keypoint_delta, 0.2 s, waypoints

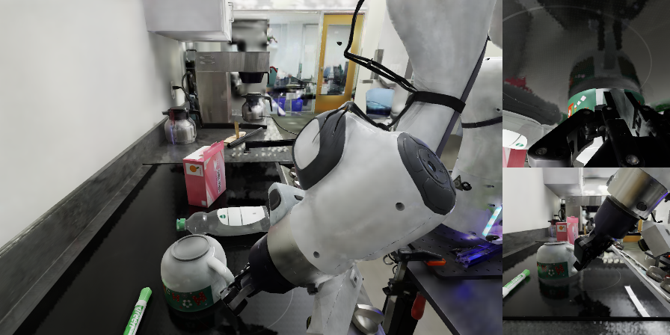R -31 354 294, -50 80 33, -56 -1 -83, 18. Camera 403, 0 40 91, 100 0 0

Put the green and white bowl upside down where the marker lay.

R506513504507512479527513509
